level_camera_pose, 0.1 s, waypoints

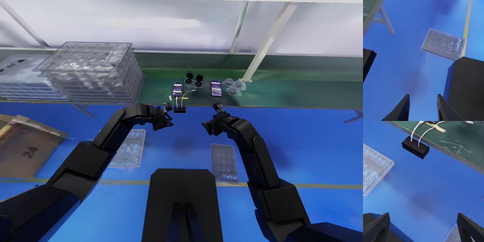R 148 451 259, -41 68 61, 83 0 56, 74. L -51 462 257, 68 71 17, 24 0 -97, 30. Base. Camera 569, 1 87 49, 100 -1 0
R537613315459568561583500556074 L487616314568571517524500403030 B500500500

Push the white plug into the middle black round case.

R537612315460568562584499555075 L487615314569571516524499403030 B529495500
